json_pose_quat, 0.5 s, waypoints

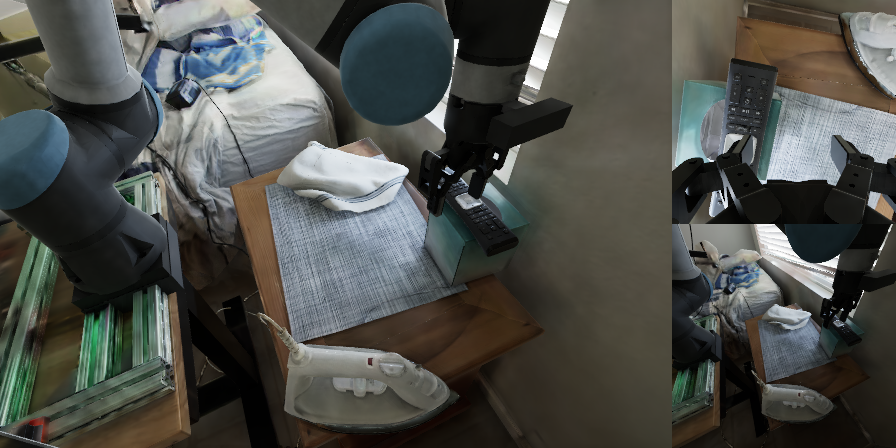R 507 -197 203, -12 -6 -99, -99 -10 13, 69. Camera 248 -468 559, 18 65 -74, 91 -39 -13
{"arm": {"position": [0.507, -0.197, 0.203], "rotation": [0.063, 0.742, -0.667, -0.026], "gripper": 0.069}}

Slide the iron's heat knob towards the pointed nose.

{"arm": {"position": [0.470, -0.217, 0.206], "rotation": [0.107, 0.785, -0.609, -0.043], "gripper": 0.074}}
